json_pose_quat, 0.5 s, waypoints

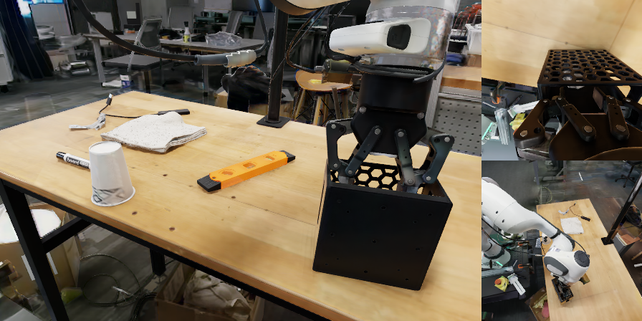R 444 -351 102, -26 -6 -96, 27 -96 -1, 56. Camera 66 -368 327, 78 43 -45, 49 -87 3
{"arm": {"position": [0.444, -0.351, 0.102], "rotation": [0.015, 0.982, 0.134, -0.133], "gripper": 0.056}}

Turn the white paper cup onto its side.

{"arm": {"position": [0.445, -0.333, 0.188], "rotation": [0.017, 0.982, 0.159, -0.097], "gripper": 0.080}}
